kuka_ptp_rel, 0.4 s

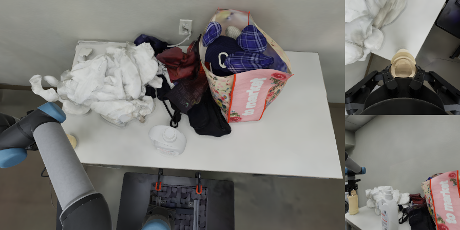R joints -130 -71 88 -107 -90 109, 290 556 225, 1 1 -100, -86 -51 -1, 66. Camera 236 -24 1046, 29 5 -96, 18 -98 0

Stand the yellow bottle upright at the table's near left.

PTP_REL {A1 -0.04, A2 0.00, A3 -0.04, A4 0.09, A5 0.02, A6 0.04}
GRIP(84.9)
